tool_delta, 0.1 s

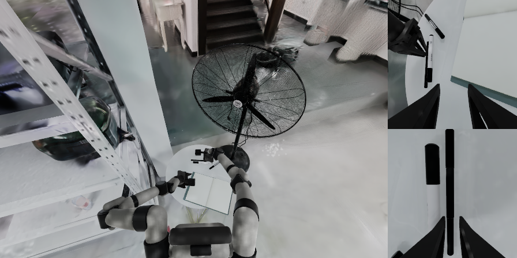R 47 1166 652, -35 93 7, 6 -6 100, 17. L -60 1083 479, 61 64 46, -4 61 -79, 35. Camera 1182, -2 77 64, 100 3 0

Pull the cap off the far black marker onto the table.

R500499503500500500501 L500500500500500500501
